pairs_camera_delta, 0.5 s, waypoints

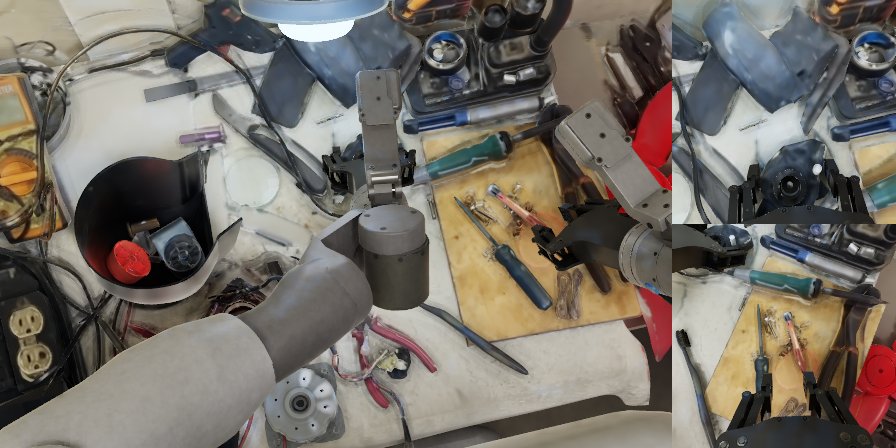R 220 0 898, -32 -16 93, 81 -56 18, 29. L 36 -79 1013, -5 -43 90, 100 -6 2, 62. Camera 965, 0 -31 -95

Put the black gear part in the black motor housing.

R: position x=+1 y=+1 z=+0 rotation rx=-0.2 ry=+0.1 rz=+0.0 grip=+1 | L: position x=-73 y=+5 z=-125 rotation rx=-0.4 ry=-7.4 rz=-12.0 grip=-41
